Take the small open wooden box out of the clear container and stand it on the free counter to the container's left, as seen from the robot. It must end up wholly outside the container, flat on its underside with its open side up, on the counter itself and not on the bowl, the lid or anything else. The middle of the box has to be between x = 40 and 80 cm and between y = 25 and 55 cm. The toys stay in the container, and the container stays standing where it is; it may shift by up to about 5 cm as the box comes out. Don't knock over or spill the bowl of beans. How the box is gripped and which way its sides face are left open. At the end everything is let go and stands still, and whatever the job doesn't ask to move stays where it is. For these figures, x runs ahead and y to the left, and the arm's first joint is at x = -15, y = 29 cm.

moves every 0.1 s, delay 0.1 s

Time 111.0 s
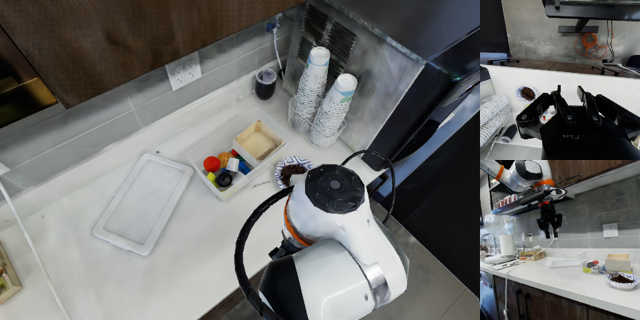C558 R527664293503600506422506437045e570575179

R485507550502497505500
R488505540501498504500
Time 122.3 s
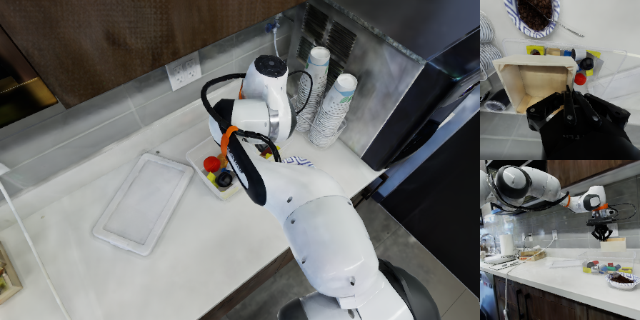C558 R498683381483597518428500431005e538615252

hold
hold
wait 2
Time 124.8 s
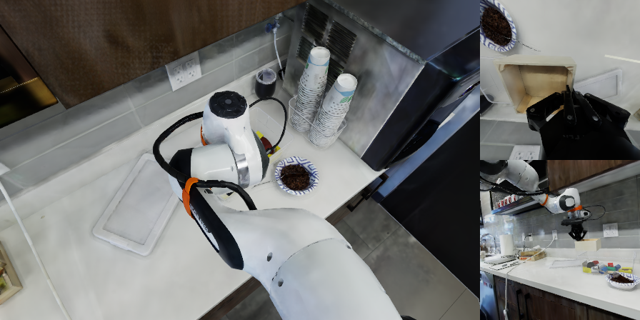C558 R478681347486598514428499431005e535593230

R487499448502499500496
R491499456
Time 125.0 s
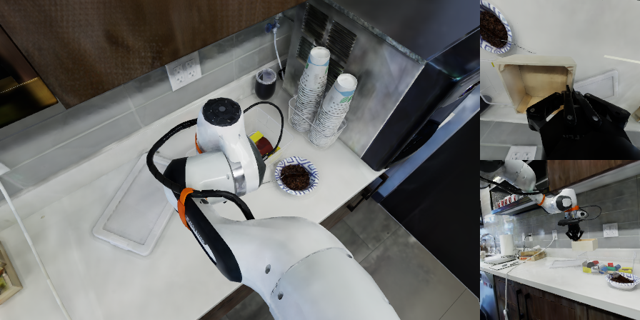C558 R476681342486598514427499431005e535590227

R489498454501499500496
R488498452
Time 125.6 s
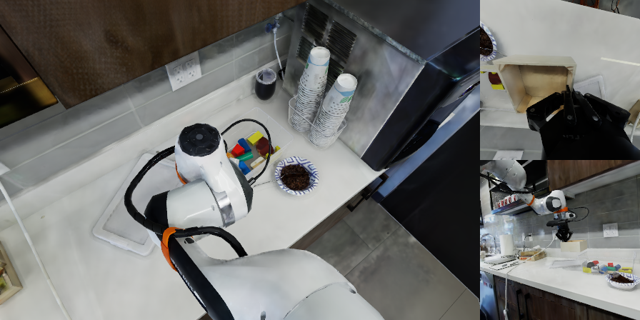C558 R469681326487598512427499431005e536585219

R486506449
R489505458
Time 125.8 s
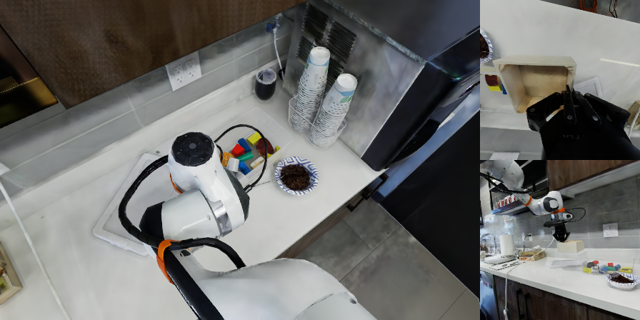C558 R467682321488599511427499431005e537584217

R489509457502499500496
R489514457
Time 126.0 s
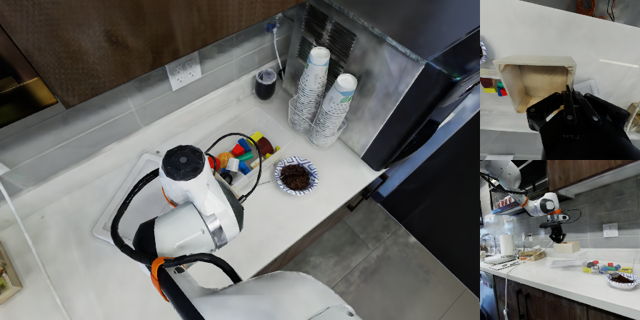C558 R464683315488599511427499431005e537583214

R487518454
R490515462
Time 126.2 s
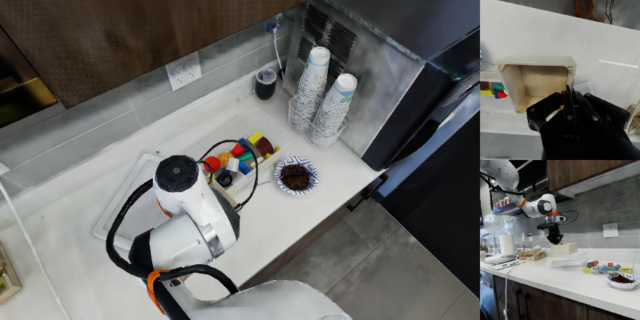C558 R462685311489599511427499432005e537583213

R492520465502498501496
R494526468502498501496
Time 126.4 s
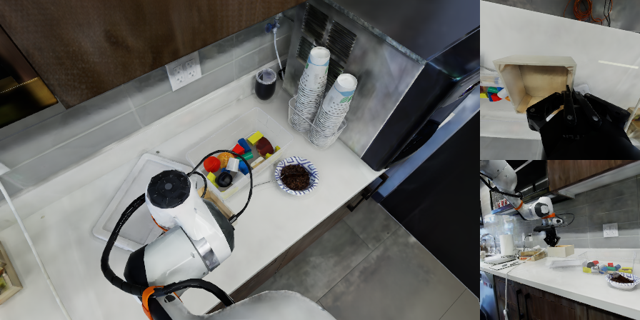C558 R460689306490599510427500432005e537582212

R494533468502498501496
R496526474503498501496
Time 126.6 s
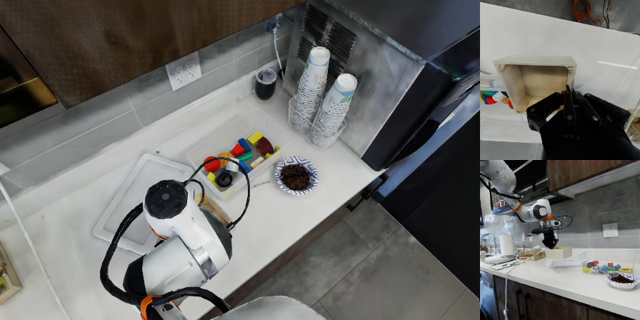C558 R459692303490599510427499431005e536582212

R496532479503498501496
R497537485503499502496
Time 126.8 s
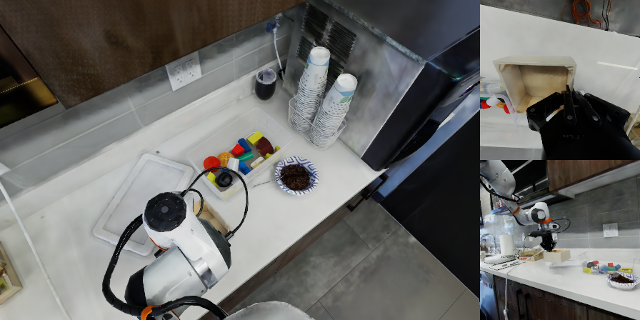C558 R458697299490599510427499431005e536582211

R498542487503499502496
R498537489502499501496
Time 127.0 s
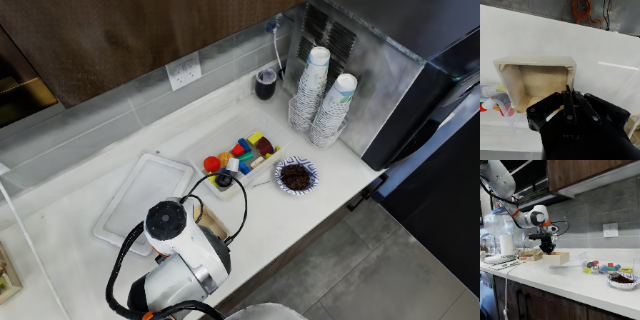C558 R458701298490599511427500431005e535583212

R498533490
R497527492502498502496
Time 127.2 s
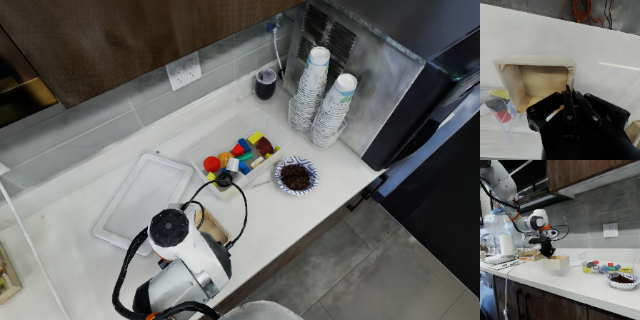C558 R458707298490599511427500432005e533585214

R497523493502498502496
R497521492502498502496
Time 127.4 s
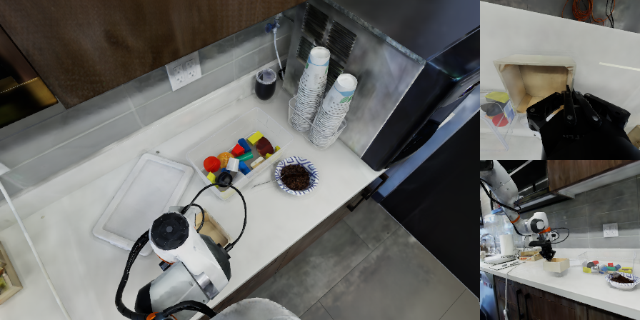C558 R458711298490599511427500432005e531586215

R497518492502498502496
R497514492502498503496
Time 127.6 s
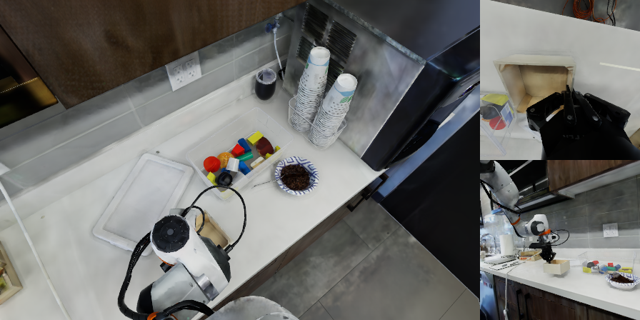C558 R458715298491599511427501431005e530587216

R498512492502498503496
R498511492501499503496
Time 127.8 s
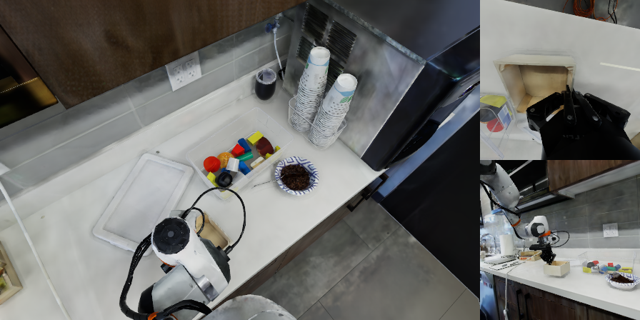C558 R458717298491599511427501431005e529588217

R499510491501499503496
R498510491501499503496
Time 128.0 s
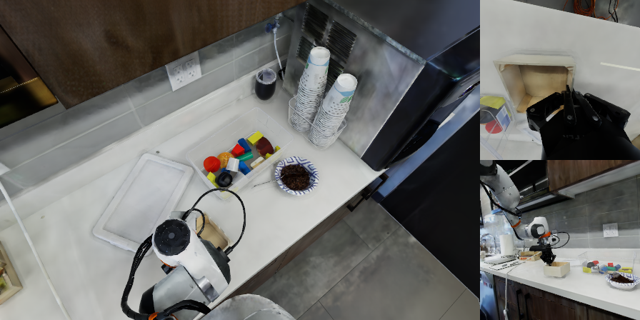C558 R458718298491599512427501431005e528588217

R498508491501499503496
R498505491501499503496
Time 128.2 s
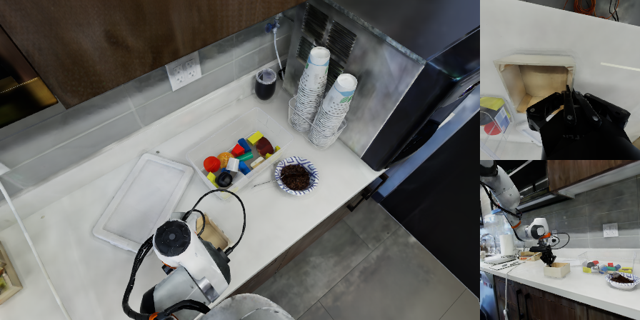C558 R458720298491599512427501431005e528589218

R498502491501499503496
R499502491
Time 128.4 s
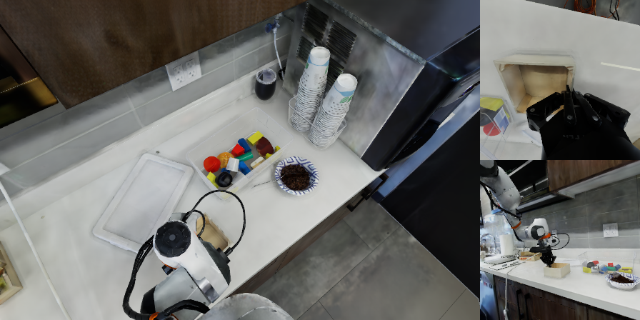C558 R458720298491599512427501431005e527589218

R499502491
R499502491
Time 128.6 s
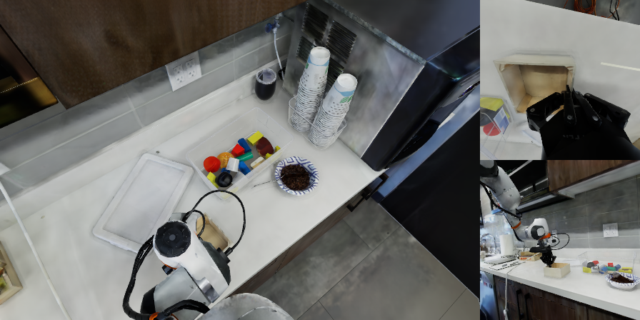C558 R457720298490599512427501431005e527589218

R500501491
R501500492
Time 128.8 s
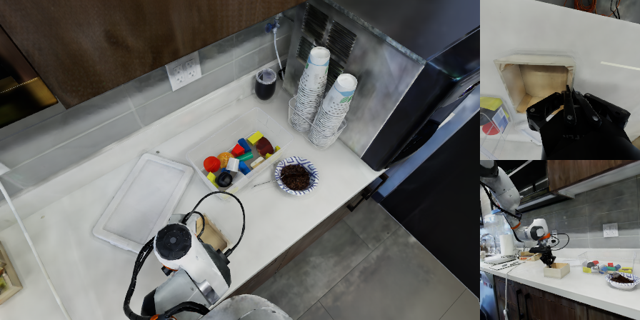C558 R457720297489599513428501431005e527589218

R503500493
R503500494
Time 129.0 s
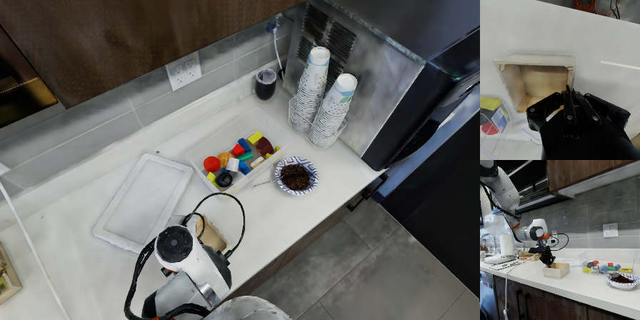C558 R456720297488598513428501431005e528589218

R503500496
R503500497
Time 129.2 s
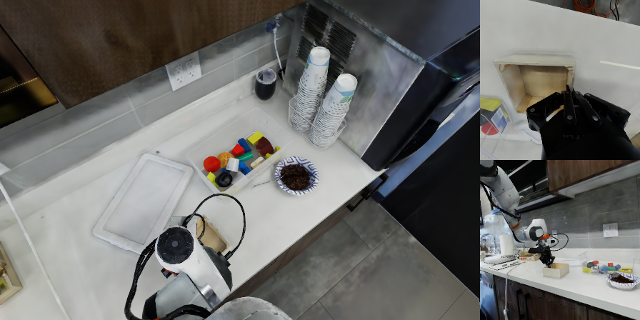C558 R457720296488598513428500431005e528588218

R502500498
hold
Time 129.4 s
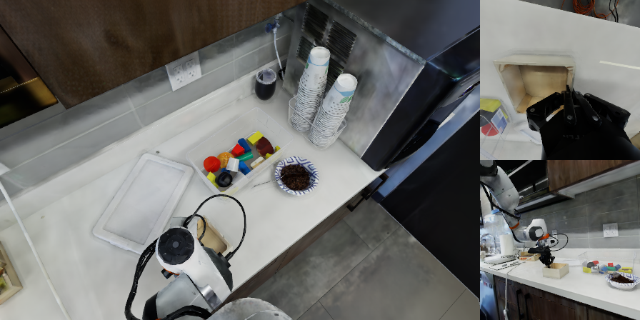C558 R457720296488598513428500431005e528588217

hold
hold
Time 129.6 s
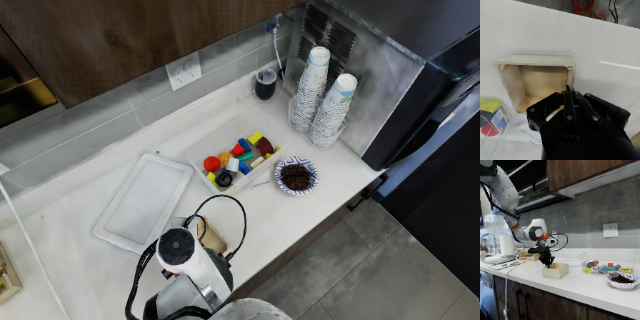C558 R457720295488598513428500431005e528588217

hold
R501503501
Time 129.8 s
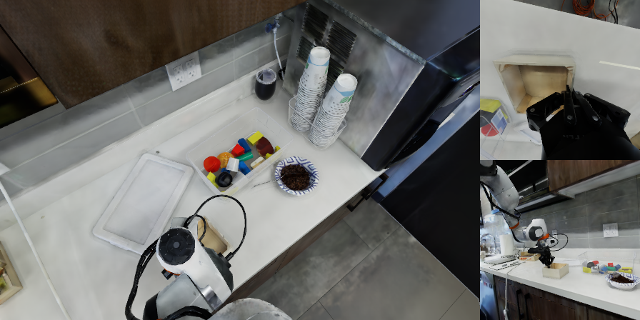C558 R457720295488598513428500431005e528588217

R501506501
R501508501
R501511501
R501514501
R501516501
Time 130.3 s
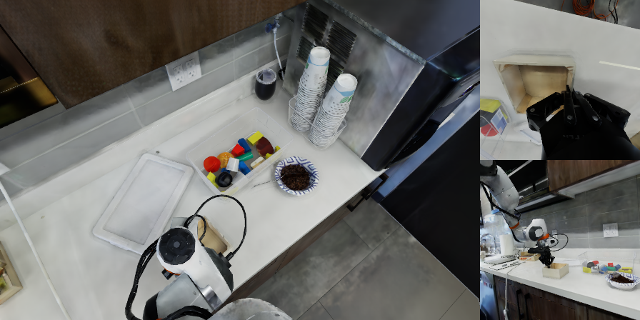C558 R457720295487598513428500431005e528588217

R500500500
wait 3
R500499500500500500540
R500498500500500500540
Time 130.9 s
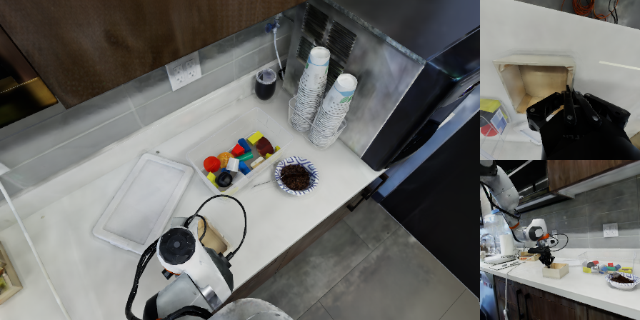C558 R457720295487598513428500431006e528588217

R500490500500500500540
R499481501500500500540
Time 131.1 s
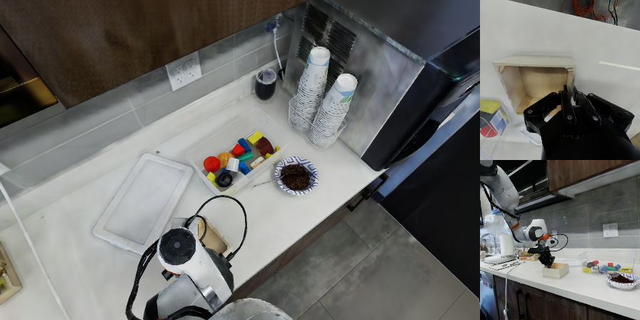C558 R457721295488598512428500431021e528588217

R498460502500500500540
R499443501500500500540
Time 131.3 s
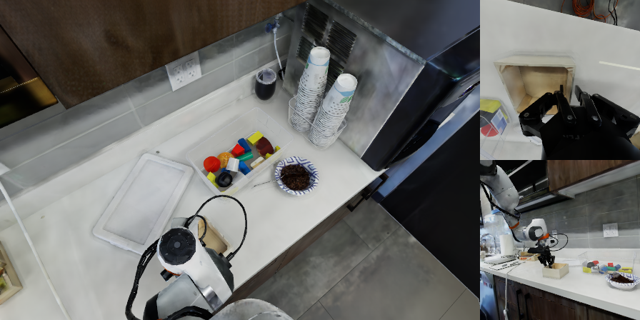C558 R457719295487598512428500431039e529587217

R499426502500500500540
R500416502501500500537
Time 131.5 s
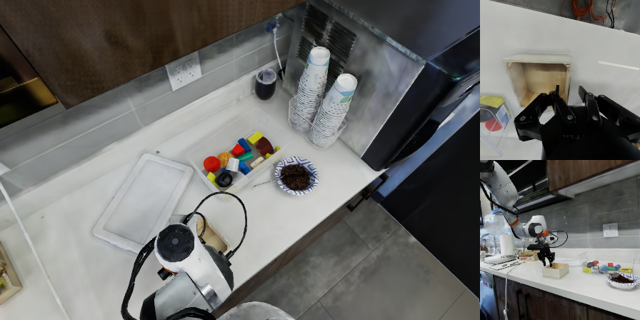C558 R457713295487598512428499431056e532585214

R501436503501500499528
R502460504501500499519
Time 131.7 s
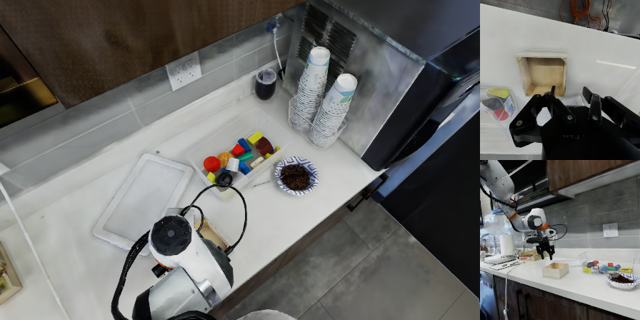C558 R456701294486598511428498430074e536582211

R503483505501500498510
R502497507501501497500
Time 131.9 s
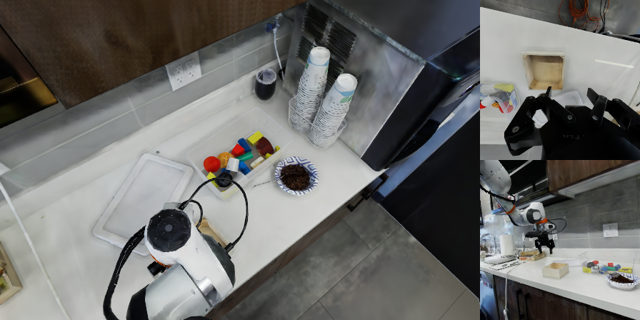C558 R456694294485598511428497430088e539580208

R502501507501501497500
R501500508502501497500
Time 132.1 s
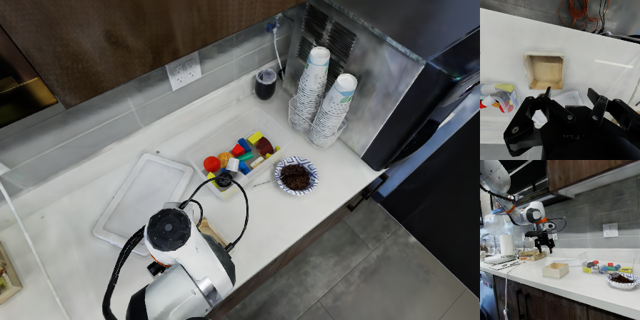C558 R457694293485598511428497430089e540580208

R500499508
R499499507
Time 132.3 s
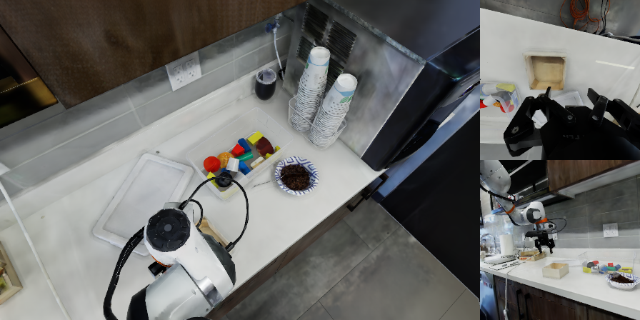C558 R458694294486598512429499430089e540580208

R497499505
R497499503
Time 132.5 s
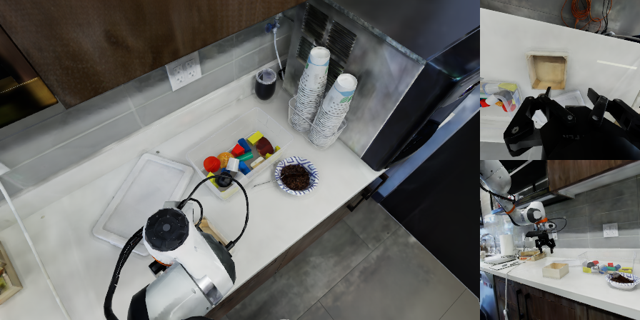C558 R458694295487598513428500430089e539580208

R497499501
R498500499
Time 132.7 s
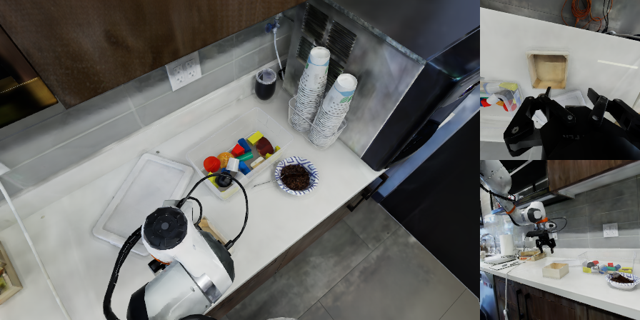C558 R457694296488598513428500431089e539580208

R499500498
hold
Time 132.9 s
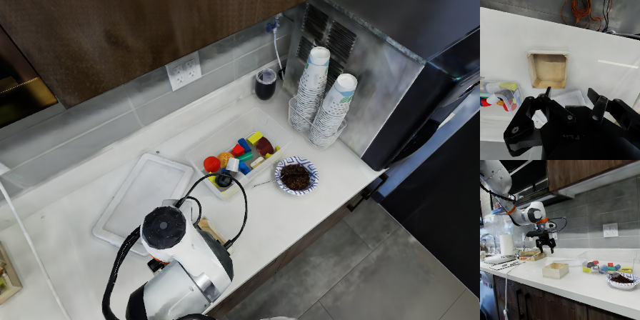C558 R457694296488598513428500431089e539581208

hold
hold
